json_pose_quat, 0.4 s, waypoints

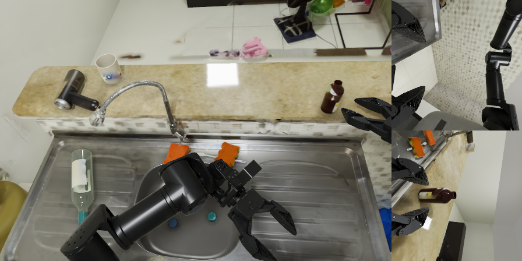R 702 -302 380, 74 62 -26, 64 -77 0, 51. L 308 -109 306, -63 -74 -25, -77 55 31, 92. Camera 97 10 1067, 59 15 -80, 10 -99 -11
{"right": {"position": [0.702, -0.302, 0.380], "rotation": [0.209, -0.745, -0.271, -0.573], "gripper": 0.051}, "left": {"position": [0.308, -0.109, 0.306], "rotation": [0.592, 0.442, -0.654, 0.165], "gripper": 0.092}}

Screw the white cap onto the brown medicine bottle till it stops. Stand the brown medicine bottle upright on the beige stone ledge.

{"right": {"gripper": 0.052}, "left": {"position": [0.279, -0.124, 0.218], "rotation": [0.319, 0.347, -0.878, 0.081]}}
